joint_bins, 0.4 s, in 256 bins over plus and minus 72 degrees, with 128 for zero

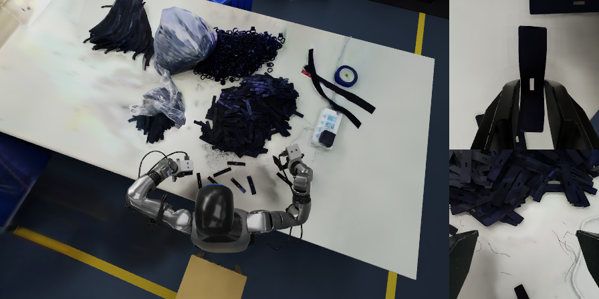R joints -16 -57 -33 -18 31 75 46, 290 -281 156, 71 30 -64, 35 -93 -5, 82. L joints -105 84 -114 -17 -45 32 -41, 236 186 49, 1 -22 -97, -99 -15 3, 20. Camera -14 -26 1133, 32 0 -95, -2 -100 -1

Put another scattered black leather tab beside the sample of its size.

128 128 128 128 128 128 128 255 151 106 130 214 128 80 104 19
